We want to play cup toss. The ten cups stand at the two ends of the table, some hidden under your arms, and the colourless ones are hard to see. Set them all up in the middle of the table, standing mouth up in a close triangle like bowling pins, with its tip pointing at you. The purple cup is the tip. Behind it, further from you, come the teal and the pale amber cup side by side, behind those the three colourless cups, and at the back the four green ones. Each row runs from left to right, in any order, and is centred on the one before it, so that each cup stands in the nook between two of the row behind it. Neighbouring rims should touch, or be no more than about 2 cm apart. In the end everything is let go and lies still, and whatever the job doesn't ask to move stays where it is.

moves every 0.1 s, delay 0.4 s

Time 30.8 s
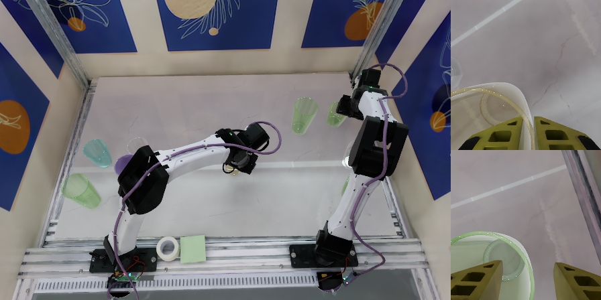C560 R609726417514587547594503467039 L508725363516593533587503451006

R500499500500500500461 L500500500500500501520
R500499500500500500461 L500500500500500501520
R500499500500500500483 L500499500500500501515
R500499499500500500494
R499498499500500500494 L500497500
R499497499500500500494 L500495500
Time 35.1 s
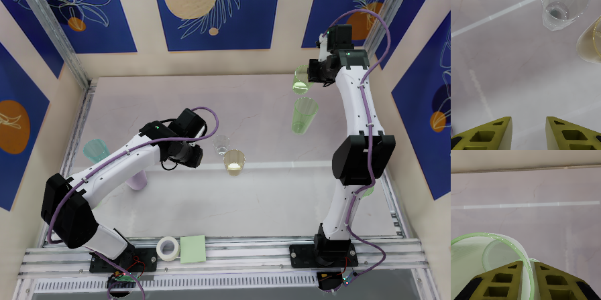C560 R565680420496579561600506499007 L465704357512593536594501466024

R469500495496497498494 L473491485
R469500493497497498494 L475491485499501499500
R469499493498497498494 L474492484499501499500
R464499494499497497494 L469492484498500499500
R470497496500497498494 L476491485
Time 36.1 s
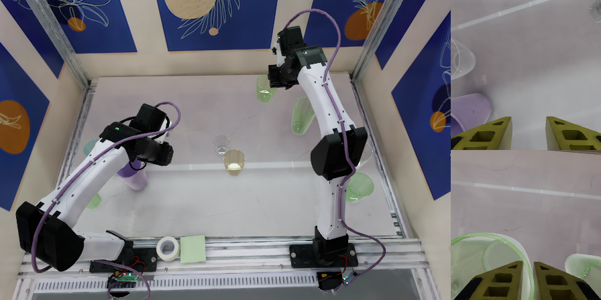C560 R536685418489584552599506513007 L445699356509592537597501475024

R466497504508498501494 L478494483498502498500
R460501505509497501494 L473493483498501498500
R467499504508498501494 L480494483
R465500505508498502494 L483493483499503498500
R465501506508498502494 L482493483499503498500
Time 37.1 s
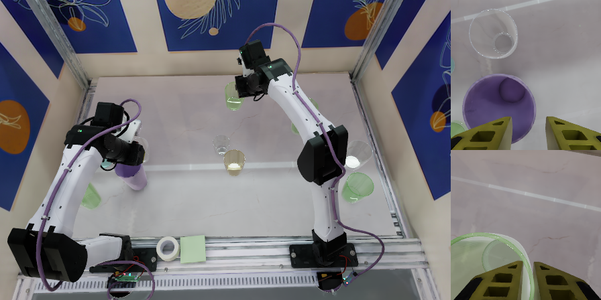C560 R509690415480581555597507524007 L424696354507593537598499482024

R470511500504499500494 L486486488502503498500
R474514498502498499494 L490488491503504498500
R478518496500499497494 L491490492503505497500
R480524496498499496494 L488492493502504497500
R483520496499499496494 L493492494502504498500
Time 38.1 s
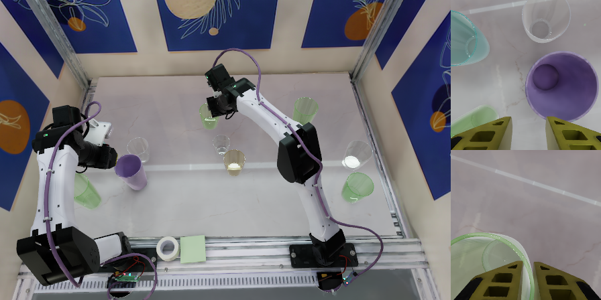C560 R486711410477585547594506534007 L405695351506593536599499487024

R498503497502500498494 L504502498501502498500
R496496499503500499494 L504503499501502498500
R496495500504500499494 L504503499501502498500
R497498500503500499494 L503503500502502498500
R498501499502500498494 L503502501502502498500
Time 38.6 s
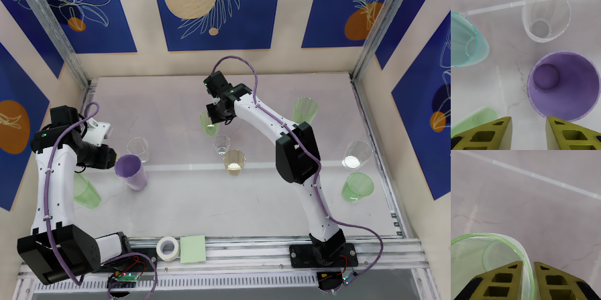C560 R486718408480588544594505534007 L404695351507593536599498486024

R498498499503500499494 L503501501502502498500
R498497500503500499494 L504500501503502498500
R498497500503500499494 L504500501503502498500
R497492501504500499494 L504499500502502498500
R497492501504500499494 L505498500502502498500
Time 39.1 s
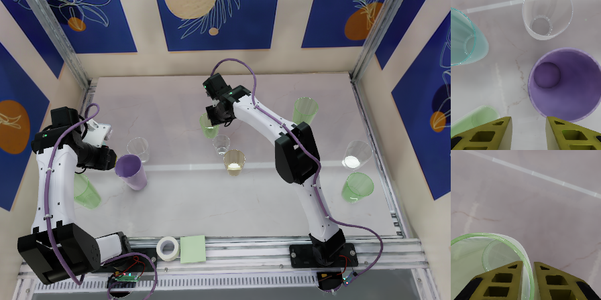C560 R486719407480588543594505535007 L404697350507594535599498486024

R497492501503500499494 L504498500502502498500
R498493501 L503498500
R499493501 L502498499
R500493502 L501498499
R500494502 L500498499
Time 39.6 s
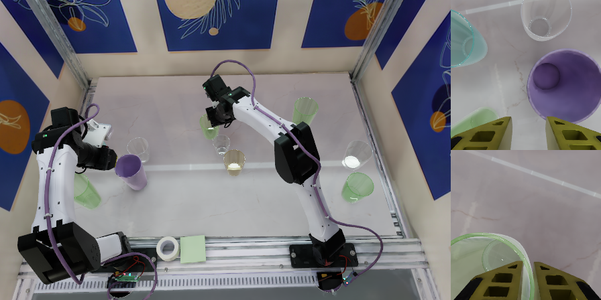C560 R486721407481588543594504535007 L404697351508593535599497485024

R500494502 L500498499
R499494501
R499494501
R499494501
R499494501
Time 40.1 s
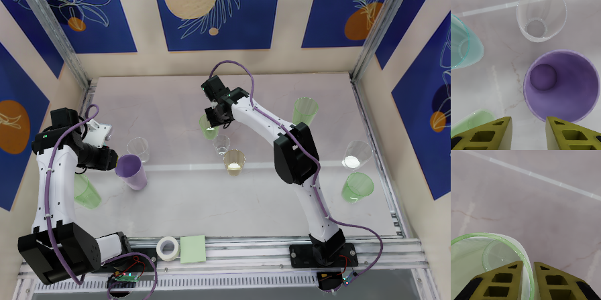C560 R486720407482588544594502535007 L405697351510593536599496484024

R499494501
R499494501
R499496500
R500497500
R500498499
R500498499
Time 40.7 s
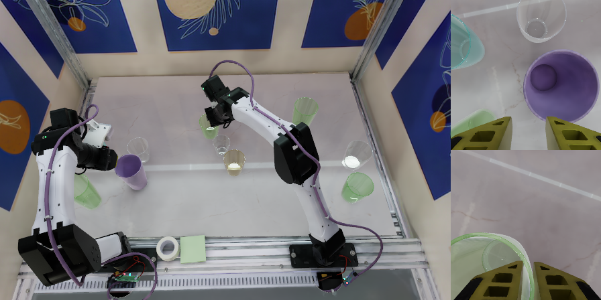C560 R485720407482588544594502535007 L405697351510593536599496484024

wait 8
R500501498 L500508504500499500517
R500504497 L500517507500499500517
R500507496 L501524510500500500509
R500510495499500499494 L500524512
R501510496 L500517513
R501512497 L501515513
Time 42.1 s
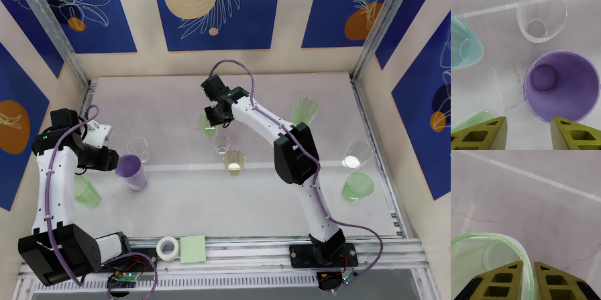C560 R485720407481587545594502535007 L405697351510593536599496484031

R502514497 L501515512
R502514498 L502515510
R501513498 L501515509
R501511500 L502513508
R501512499 L501513507
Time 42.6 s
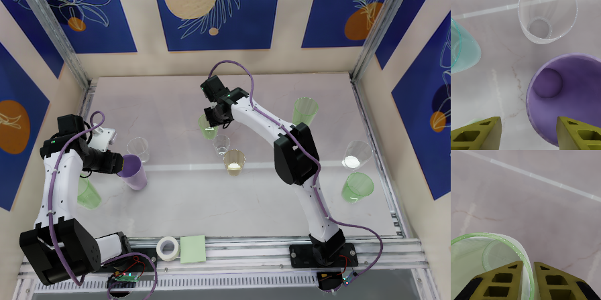C560 R485720406481588544594502535007 L405705353510592537599496484040

R501512499 L502512506
R501511499 L501512506
R501511499 L502513506
R501512499 L502512506
R501510499 L501510505
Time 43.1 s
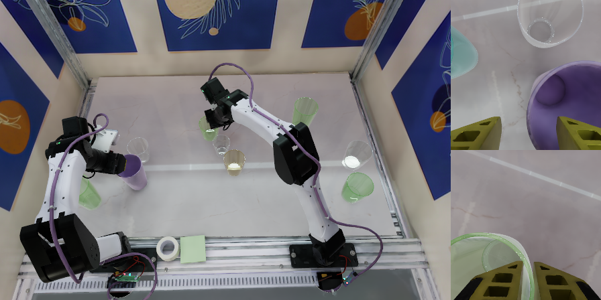C560 R485722406482588544594502535007 L405709354510592538599496484040

R501509499 L501507504
R501508499 L500506503
R501509499 L501506502
R501508499 L501506501
R501507499 L501505501
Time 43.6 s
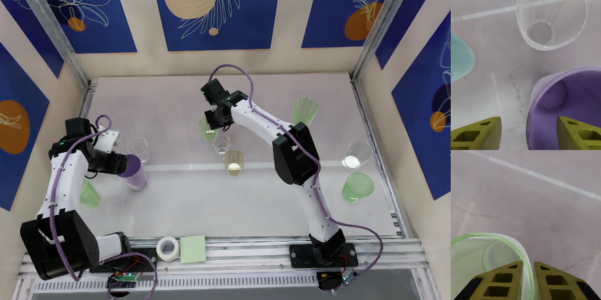C560 R485723406482588544594502535007 L405711356510592538599496484040

R500503500 L500503500
hold
hold
hold
hold
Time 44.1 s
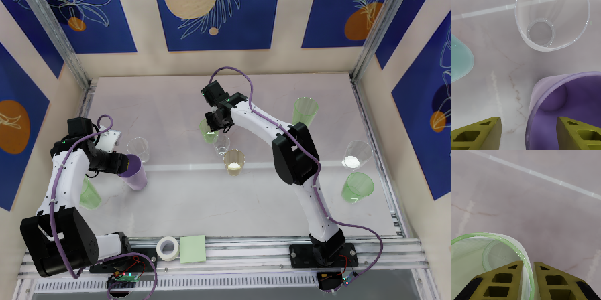C560 R485725405482588544594502535007 L406712356510592537599496484040

hold
hold
R501500500499500499519 L500500500500500500460
R501500500499499499519 L500500500500500500460
R501500500499499499515 L500500500500500500482
L500500499500500500495
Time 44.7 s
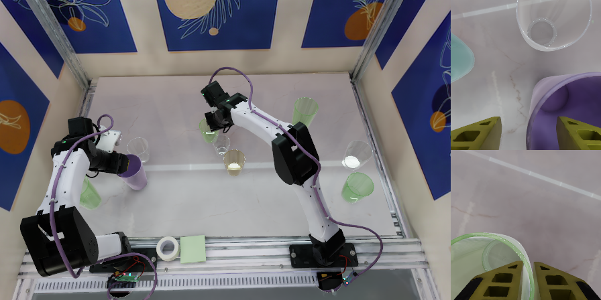C560 R485725406482588544594502535007 L405712356509593537599496484040

R501499500 L500499499500500500495
R501497500 L500498499500500500495
R502491496 L500495499
R504486491 L500492499
R510477484499500499500 L503486499
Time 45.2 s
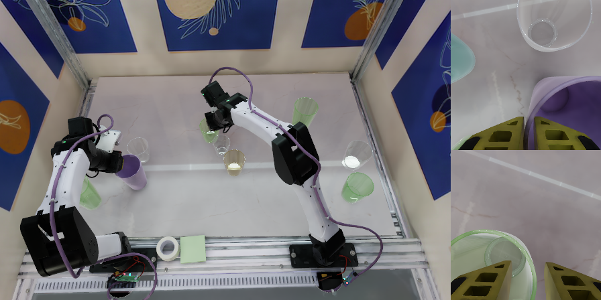C560 R485725406482588544594502535025 L405712356509593537599497484006

R514465479 L505480499
R513470480 L505479499
R522481476498502498500 L507478499
R531496472495503497500 L510480497500500500495
R534506471493504495500 L511480497
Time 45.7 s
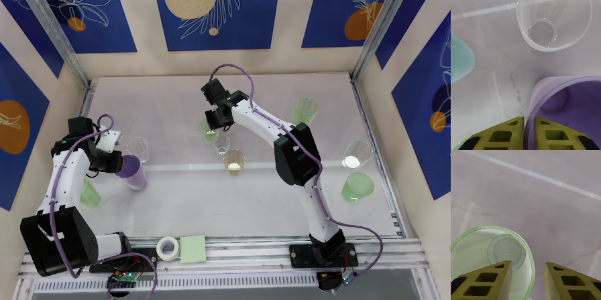C560 R486722405482588544594502535025 L405712356509593537599497484006

R539506473494505497500 L514479497501501500495
R541503475496506498500 L517479497
R546504475496507498500 L520479496502501500495
R533503487498506500500 L514480496
R532504488499507500500 L514479497503499500495
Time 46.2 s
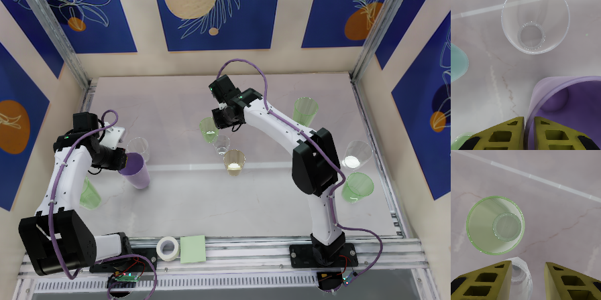C560 R492709397481587546594503534025 L409709356510593535598496482006

R534507485498507500500 L517480497503499500495
R541508479497508499500 L523480497503501500495
R531504488499507500500 L516481497503500500495
R531503488499507501500 L515481497504499500495
R534506485498507500500 L517481498504500500495
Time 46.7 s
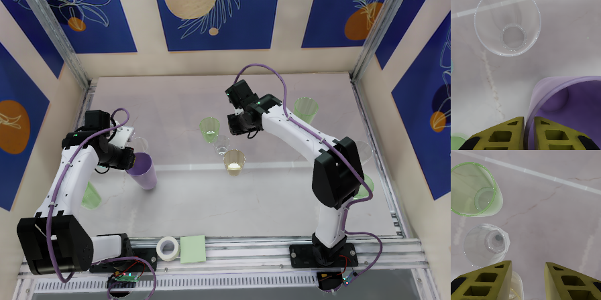C560 R506706387484588545596502529025 L417707356511594533598496479006

R542509479497509499500 L523481498504501500495
R531507485498507500500 L515482499504500500495
R531507484498507500500 L515482499504499500495
R534509481496508499500 L516482500504500500495
R542511476495509499500 L522481500504501500495
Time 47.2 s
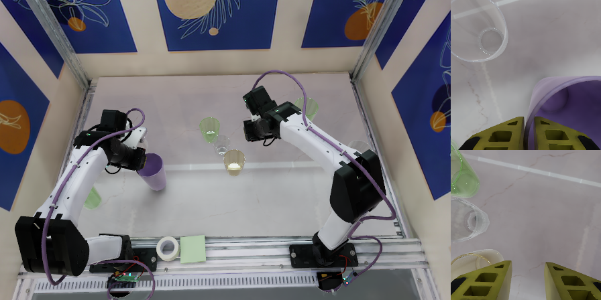C560 R519705380488588545598502522025 L426707355512594532597496475006

R532510482496507499500 L515482501504500499495
R533510479495507499500 L515484501503500499495
R535513476493507499500 L517486501503500500495
R543514471492508499500 L523486501503502500495
R532513476492506499500 L516487503
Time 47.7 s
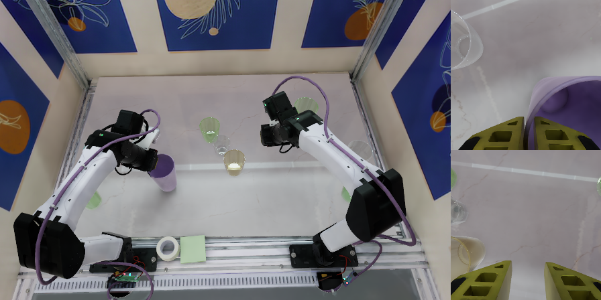C560 R532703375491587548599504513025 L435705354514594533595496470006

R529513474492505499500 L515488504502500500495
R530515473492504499500 L517487504503500500495
R538516467491505499500 L524487503503502500495
R529514474492503499500 L517487504
R526513474492502500500 L516487505503500499495
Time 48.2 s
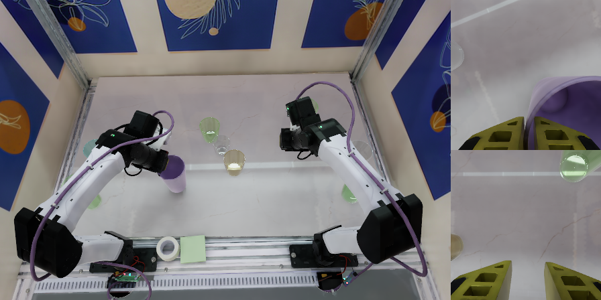C560 R544701369496587549600504502025 L443704352515593532594496466006

R527516472491502500500 L518486506503500499495
R534517467490504501500 L525486505503501499495
R525515473491502500500 L519487506503501499495
R523514474491501501500 L518487505504500499495
R525516473491500501500 L519487506504500499495
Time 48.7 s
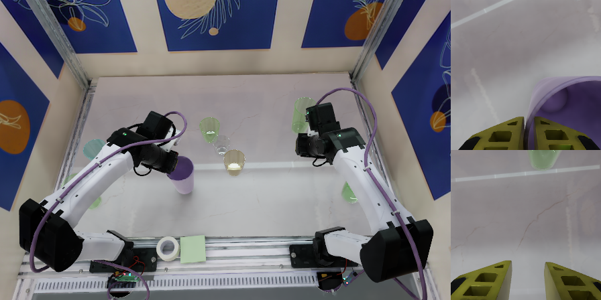C560 R557699362501587549600503492025 L451704352516594531593497462006

R532516468491502502500 L525485506504501499495
R522515473491500502500 L519486507504500499495
R518514474491498503500 L519486507504500499495
R520515474491498503500 L520487506504500498495
R528513471492500504500 L526486506504501498495
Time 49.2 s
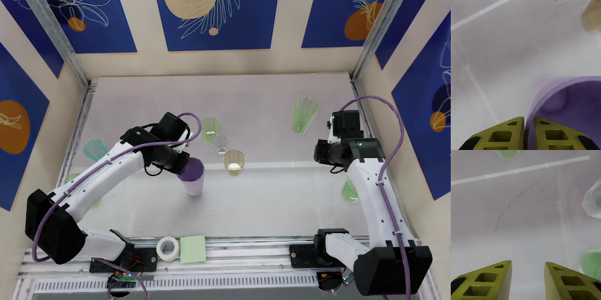C560 R572699355507588547598502481025 L459704351517594530591497458006

R517512477493499504500 L519487506504501498495
R514512478493497505500 L520487507504500498495
R516512478494496505500 L522488508504500498495
R526510474495499505500 L528488507504501498495
R516508481496497505500 L521489507504500498495
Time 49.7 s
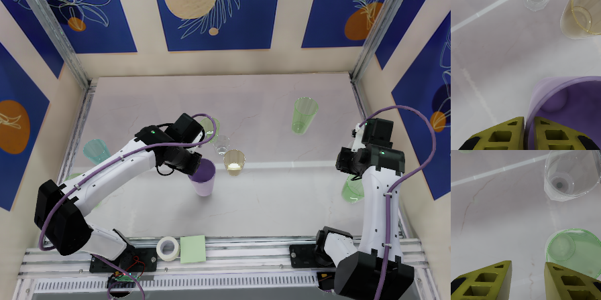C560 R586698346513589544596500471025 L468704350518594529589497455006

R512508485497494505500 L517490507504499498495
R511508489497493506500 L514490509505499498495
R516508488498495506500 L515491509505499497495
R515508491498496506500 L515492509505499497495
R508506495499494506500 L513490510505499497495
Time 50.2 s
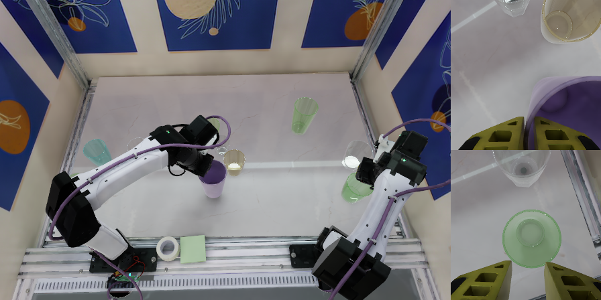C560 R598699338516590540594499465025 L475704349518594528588497452006

R504508499500494506500 L511492510505499497495
R501511502500495506500 L510493510505499497495
R500513503500496506500 L509493510505499497495
R501515504500497506500 L508495509504499498495
R502516504500497506500 L507497508504499498495
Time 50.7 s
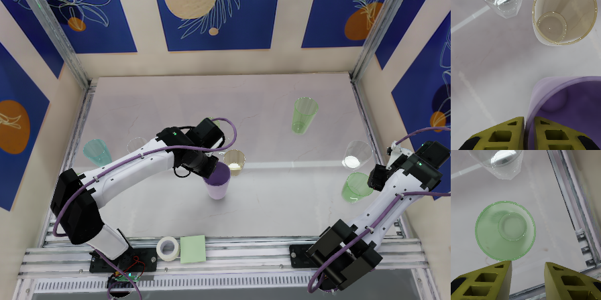C560 R605700333516591537593498464025 L478706349518594528587498451006

R503518504501498505500 L506498508504500498495
R503519504501498505500 L506498507504500498495
R501518504501498506500 L504499506503500499495
R500515505501497506500 L503498506
R498514505501497506500 L503498506
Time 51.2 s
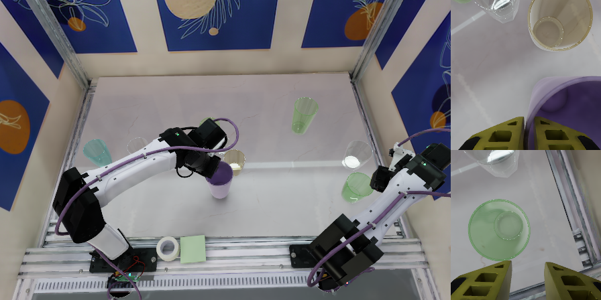C560 R607701332516592537594498465025 L481706350519594529587497451006

R497513505501497506500 L503497506
R497513504501497506500 L502497505
R497513504501498506500 L502496505
R497512503500498505500 L502496505
R497507503500498503500 L502497504
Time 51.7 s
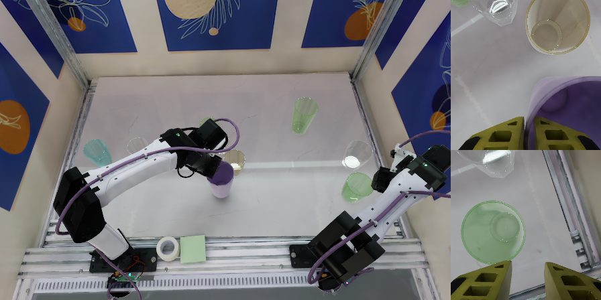C560 R609703332516592537594498465025 L481707350520593530587497451006

R499502502 L501497503
L501497502
L501498501
L501498501
L501498501
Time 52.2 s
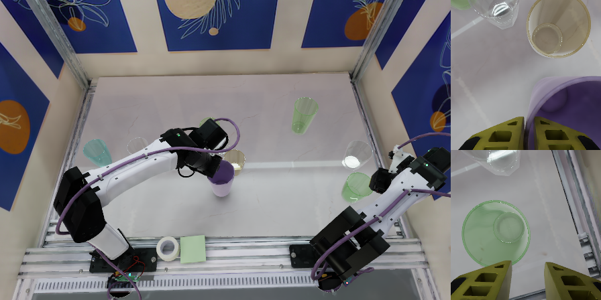C560 R608706333511592537594502467025 L482707351520593531587497451006

L501498501
L501498501
L501498501
L501498501
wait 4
R500509502500501500517 L501502501
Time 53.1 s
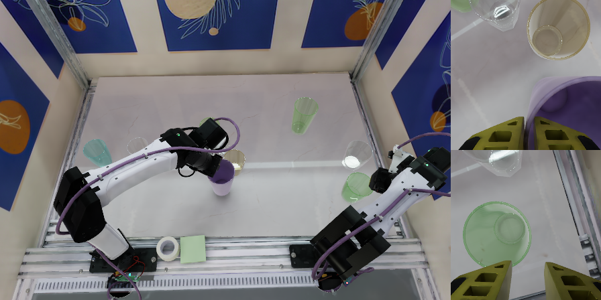C560 R608706333510592538595503467025 L482706351520593532587498452006

R501517504500501500517 L502505503499500501495
R502525507500501500508 L503507504
R504526509 L503508504
R505517510 L501505503
R507514510502502497500 L500505502
R507511509502502497500 L500506502499500500495
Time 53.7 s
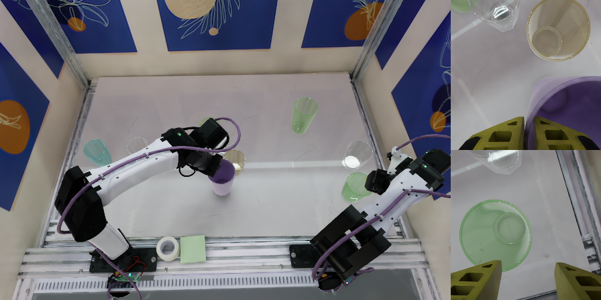C560 R608709333509592537594504467041 L482707352520593531587498452006

R506512507501502498500 L499507501
R505511506 L498508500
R505509506 L498507499
R504509506 L498507499
R503508504 L497508499
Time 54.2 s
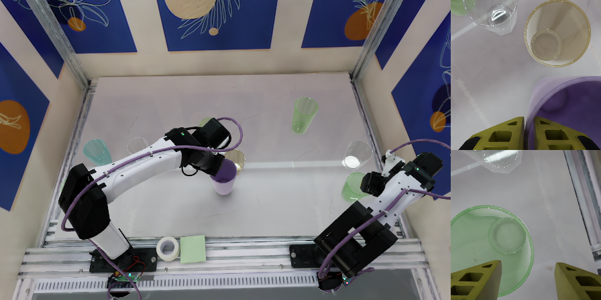C560 R608717335509592538595504468041 L483709353520593531587498451006

R503508504 L497509498
R503509504 L496511498
R503508503 L496512497
R503506502 L495512497498500502495
R503503501499503498500 L495512496497500502495
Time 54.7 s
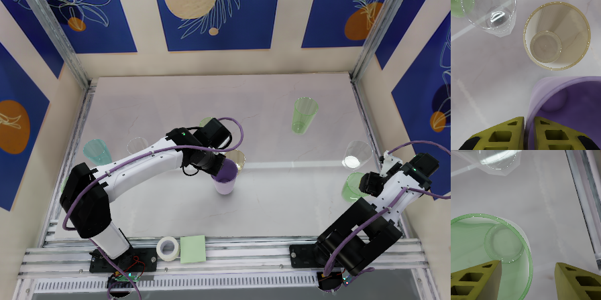C560 R609720337509592538595504468041 L484709353520593532587498451006

R502502501 L494512496497500502495
R501503500 L494512496497500502495
R501503500 L494511495497500502495
R502502500 L495509495
L497505497
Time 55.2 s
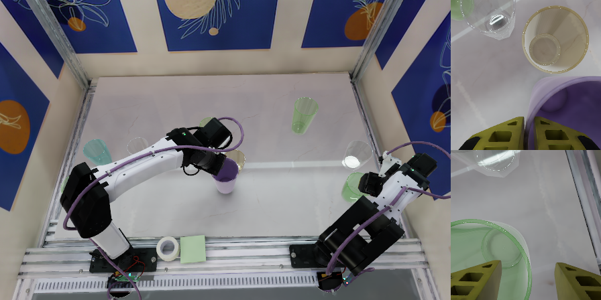C560 R609722338509592538595504468041 L485709354521592532587497451006

L499503498
L499502499
hold
hold
hold
